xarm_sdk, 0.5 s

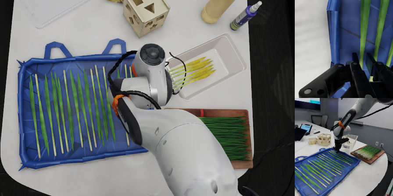R 638 105 22, -1 -1 -100, -19 98 0, 19. Camera 435 198 853, 17 -15 -97, -1 -99 15
arm.set_servo_cartesian([638.3, 105.5, 22.3, -179.8, -0.6, -169.2])
arm.set_gripper_position(182)

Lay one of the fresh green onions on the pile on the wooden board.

arm.set_servo_cartesian([639.5, 105.6, 17.9, -179.8, -0.4, -169.0])
arm.set_gripper_position(177)
